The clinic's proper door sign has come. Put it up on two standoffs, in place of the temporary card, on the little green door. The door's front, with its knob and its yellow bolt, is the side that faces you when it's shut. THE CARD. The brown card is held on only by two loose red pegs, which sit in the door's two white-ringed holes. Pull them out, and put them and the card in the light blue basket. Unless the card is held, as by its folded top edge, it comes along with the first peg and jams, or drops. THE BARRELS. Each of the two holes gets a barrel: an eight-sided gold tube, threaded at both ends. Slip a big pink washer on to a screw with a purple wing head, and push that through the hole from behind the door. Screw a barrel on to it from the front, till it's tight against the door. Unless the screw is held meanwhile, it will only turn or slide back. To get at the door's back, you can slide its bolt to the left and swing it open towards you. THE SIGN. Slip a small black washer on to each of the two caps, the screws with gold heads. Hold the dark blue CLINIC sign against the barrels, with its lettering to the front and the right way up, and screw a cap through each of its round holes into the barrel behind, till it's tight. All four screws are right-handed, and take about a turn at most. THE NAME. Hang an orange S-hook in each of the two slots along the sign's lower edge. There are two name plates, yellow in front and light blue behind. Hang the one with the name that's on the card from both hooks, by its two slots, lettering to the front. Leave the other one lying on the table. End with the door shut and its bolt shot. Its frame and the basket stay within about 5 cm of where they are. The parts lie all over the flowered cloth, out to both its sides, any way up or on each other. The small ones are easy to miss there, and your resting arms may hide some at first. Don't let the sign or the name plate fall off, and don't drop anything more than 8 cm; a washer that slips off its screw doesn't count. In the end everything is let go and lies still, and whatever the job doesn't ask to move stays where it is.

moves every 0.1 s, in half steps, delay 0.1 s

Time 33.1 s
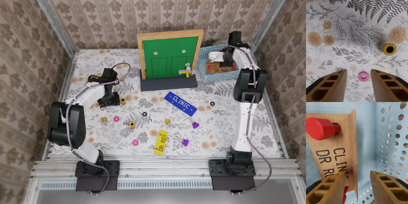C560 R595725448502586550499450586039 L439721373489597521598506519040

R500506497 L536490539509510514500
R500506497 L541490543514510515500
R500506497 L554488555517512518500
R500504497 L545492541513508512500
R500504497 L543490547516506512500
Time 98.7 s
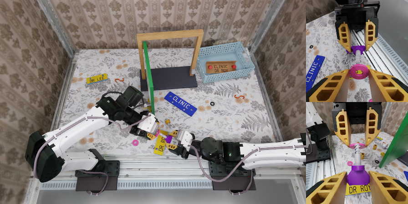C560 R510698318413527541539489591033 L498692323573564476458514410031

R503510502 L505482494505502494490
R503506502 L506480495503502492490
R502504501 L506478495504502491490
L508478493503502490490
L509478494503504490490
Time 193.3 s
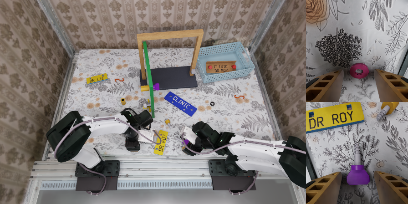C560 R534738326450583525544499590053 L471737328500600501501501400051

hold
hold
R501502498498500499460
R501502498498500499460
R503502500500500497465
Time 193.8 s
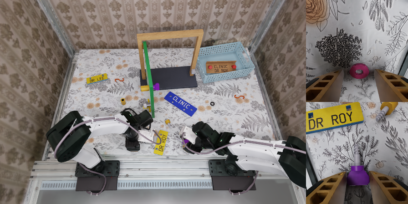C560 R533738327450583525544499590034 L471737328500600501501501400051

R501502498500500497468
R501502498498500499468
R501502498498500499468
L500502500
L500504500
hold
L498504499
L498504499
L498504499
L498504499
L498504499
L498504499
L498504499
L498504499500500500460
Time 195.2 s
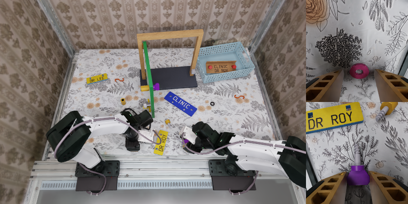C560 R533738327450583525544499590033 L471737328500600501501501400051

L498504499500500500460
L498504499499500502467
L497504498500500503470
L497504498500500503470
L497504498500500503470
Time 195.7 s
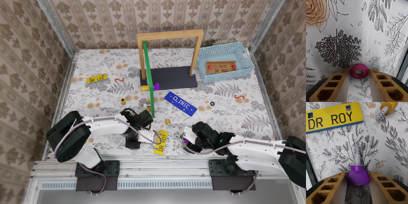C560 R533738327450583525544499590033 L471737328501600501500501400031

L497504498
L498504499
L498504499
L497504498
L497504498
L497504498
L497504498
L497504498
R496462502502498501490 L494458501496500499490
R492426501 L493412502494500495490
R466400505504494515490 L484374505485504484490
R440386510507490530490 L476346505477506470490
R425396504507486538490 L463352490473510463490
R417400498507482545490 L459362467468518459490
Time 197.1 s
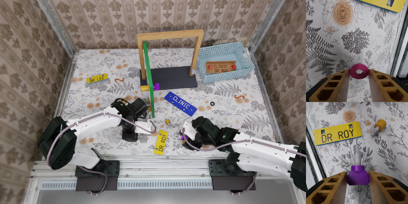C560 R530726328448581525543500590033 L469722334510599500502500400031

R408392496507478550490 L472370454475520454490
R400380500510478557490 L489366452482520447490
R392366502513476562490 L510364453493518442490
R410386503513480552490 L516396455495514456490
R413382500515478554490 L525396459498512456490
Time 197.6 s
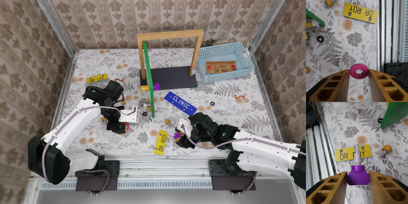C560 R520716327433571519535508593033 L464701334535593493496494400031

R415376497515478556490 L537390460499508452490
R409360492517474560490 L549368467505504444490
R422374494516478552490 L544390468505504454490
R426368492517476555490 L553384459503504452490
R427362488518476556490 L563378455498504449490
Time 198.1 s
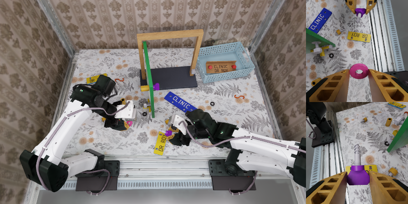C560 R511706326421559514525511596033 L469687333554584496491501400031

R434368485518476553490 L565390456497502453490
R444376485517478550490 L557412460497502460490
R454388488517482545490 L545436469497500468490
R461402489516484539490 L540446480499498472490
R464406491515486536490 L535450483501498476490
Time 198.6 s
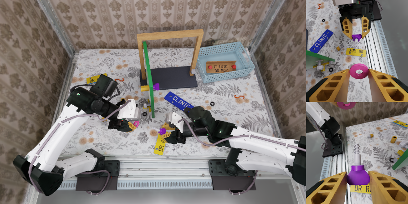C560 R504696324411546508515512598033 L479676327568573493489501401031

R467408491514486535490 L530454483500500477490
R469410492514488535490 L528460483500500477490
R469410492514488535490 L525462484500500480490
R470412490515488534490 L523464482500502480490
R473416493515488531490 L519464484502502481490
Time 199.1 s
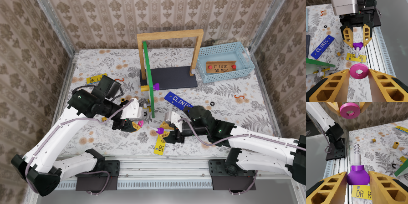C560 R501692323409541506512512599033 L483674326572569494490502401031

R475420494513490530490 L512466487500500483490
R478424496514490528490 L510468487499502484490
R479428494514492528490 L508468486501502486490
R481428496514492528490 L506468485501502486490
R480428497514492528490 L506468485501502486490
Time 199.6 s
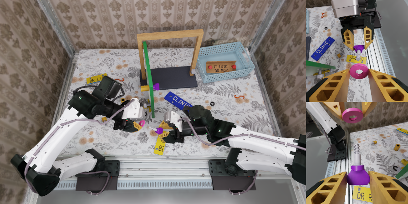C560 R501691323408539505510512599033 L484674326573568494490502401031

R482434497514494525490 L505472486501502486490
R486444499512496521490 L504478491500502490490
R491462498508498516490 L505488496
R494474501506498512490 L502494501
R499484502504500508490 L500496503
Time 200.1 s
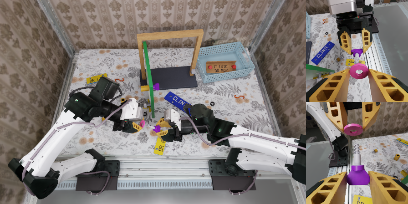C560 R498684323405531503506508600033 L485670324577564493489502401031

R500492500 L500498503
L500498503
R503504500 L500498503
R503504500 L500498503
R503506500 L500498503
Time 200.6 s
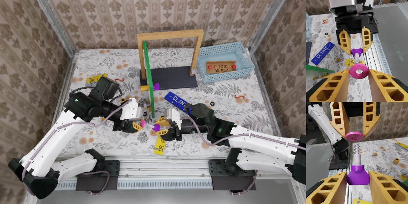C560 R497682323404527503505506600033 L485670324577563493489502401031

R502506501
R503508502
R503508502
R502508501
R502508501
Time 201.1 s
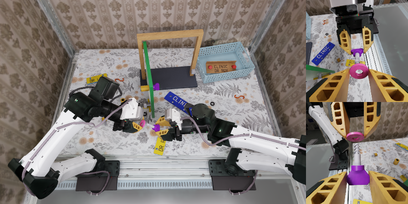C560 R498681322404527503505506600033 L485670324577563493489502401031

R503508502
R502510501
R502508501
R502508501
R502508501 L502500504
R502508501 L505498504
R502508501 L508498506
R502508501 L509496504
R502506501 L506498505
R500504500 L505502504
L503504502
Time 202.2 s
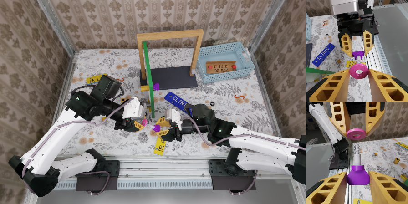C560 R498682322404527503505507600033 L486669325577563493489503401031

L503506502
L502506501
L502508501
L502510501
L502510501
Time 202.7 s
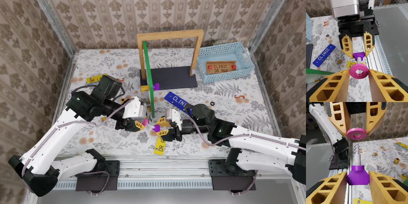C560 R498682322404527503505507600033 L487669325578563493489503401031

L502512501
L499512502
L499512502
L497514500
L497514500
L497512500
L498512499
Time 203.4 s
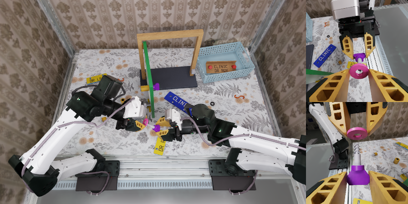C560 R498682322404527503505507600033 L488669325578563494489504401031

L498510499
L498508499
hold
hold
hold
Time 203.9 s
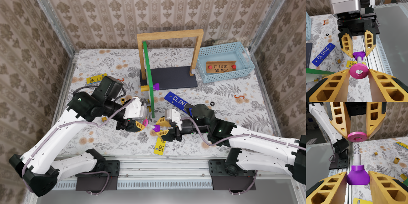C560 R498682322404528503505507600033 L487670325577564493489502401031

hold
L500500500
L497502500
L497504500
L498504499
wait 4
